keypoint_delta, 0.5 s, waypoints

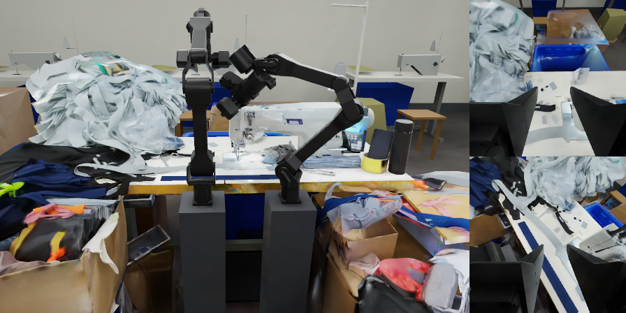R -23 269 1078, -55 68 49, 49 -22 85, 34. L -114 164 1292, -4 64 77, 100 0 4, 48. Camera 525, 0 37 93, 100 -1 0

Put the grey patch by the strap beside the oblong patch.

R552501475489489495470483491 L500500499499499502499499502
